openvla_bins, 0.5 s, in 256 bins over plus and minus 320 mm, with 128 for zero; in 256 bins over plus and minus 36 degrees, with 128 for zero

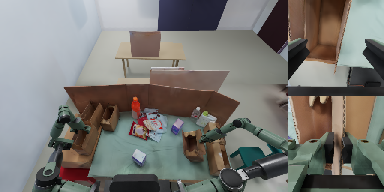R 465 365 1068, -37 59 72, 92 32 22, 10. L -485 294 1060, 1 66 76, 100 -4 2, 75. Camera 1254, -1 -67 -75

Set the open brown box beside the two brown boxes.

139 131 130 128 128 128 38 128 128 128 128 128 128 255
